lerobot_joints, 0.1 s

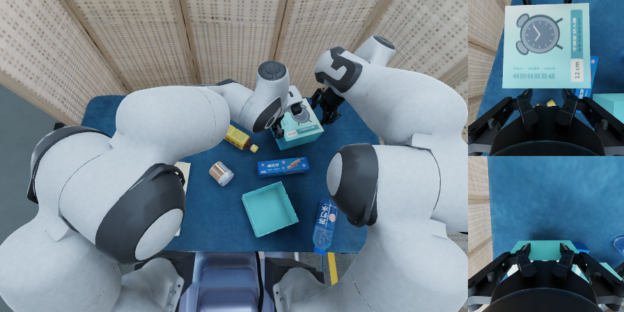R joints 4 34 -16 -96 23 117 1, 635 -312 132, -13 21 -97, -93 -38 4, 67. L joints -15 30 -19 -106 4 144 -11, 566 -139 145, 7 -20 -98, -93 -38 1, 66. Camera 163 -1 857, 36 1 -93, 6 -100 1
{"right_j1.pos": 4.5, "right_j2.pos": 34.3, "right_j3.pos": -16.1, "right_j4.pos": -95.5, "right_j5.pos": 22.5, "right_j6.pos": 117.2, "right_j7.pos": 0.9, "right_grip.pos": 78, "left_j1.pos": -15.0, "left_j2.pos": 30.4, "left_j3.pos": -19.4, "left_j4.pos": -105.6, "left_j5.pos": 3.6, "left_j6.pos": 143.8, "left_j7.pos": -11.2, "left_grip.pos": 78}

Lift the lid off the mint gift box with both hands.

{"right_j1.pos": 2.5, "right_j2.pos": 42.9, "right_j3.pos": -12.7, "right_j4.pos": -89.7, "right_j5.pos": 26.4, "right_j6.pos": 118.2, "right_j7.pos": -1.2, "right_grip.pos": 78, "left_j1.pos": -18.0, "left_j2.pos": 42.1, "left_j3.pos": -17.7, "left_j4.pos": -95.9, "left_j5.pos": 5.2, "left_j6.pos": 148.1, "left_j7.pos": -12.0, "left_grip.pos": 78}
